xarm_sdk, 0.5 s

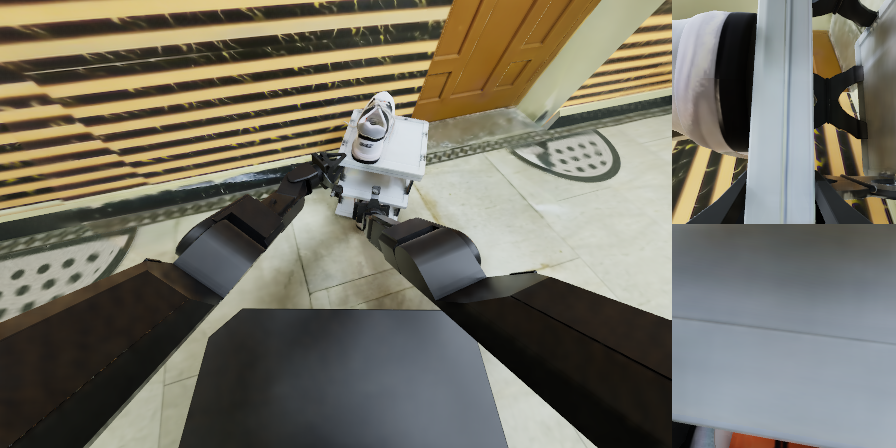R 696 -112 110, 82 -5 -58, -9 -100 -3, 81. L 731 1 313, 61 -79 1, -1 -1 -100, 32. Base. Camera 218 26 787, 51 -1 -86, 0 -100 2
right.set_servo_cartesian([696.1, -112.0, 110.2, -176.9, -54.8, -7.5])
right.set_gripper_position(690)
left.set_servo_cartesian([730.9, 0.8, 312.6, -89.7, -0.9, -142.4])
left.set_gripper_position(276)
base.move(0.0, 0.0, 0.0)

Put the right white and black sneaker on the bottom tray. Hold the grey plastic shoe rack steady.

right.set_servo_cartesian([700.0, -111.0, 104.8, -177.1, -56.2, -7.0])
right.set_gripper_position(850)
left.set_servo_cartesian([732.6, 1.4, 314.5, -89.3, -0.2, -142.8])
left.set_gripper_position(0)
